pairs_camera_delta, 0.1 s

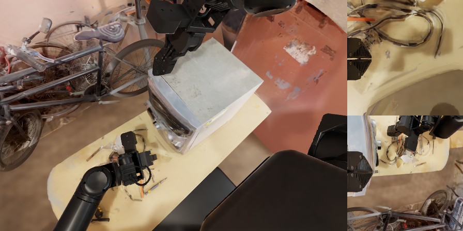R -46 -134 513, -49 42 77, -49 -86 15, 0. L -99 195 775, 16 18 97, 95 -29 -10, 2. Camera 816, 0 -42 -91

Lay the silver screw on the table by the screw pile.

R: position x=+0 y=+0 z=+0 rotation rx=+0.0 ry=+0.0 rz=-0.1 | L: position x=-23 y=-15 z=+5 rotation rx=-4.3 ry=-2.1 rz=-7.4 grip=-2
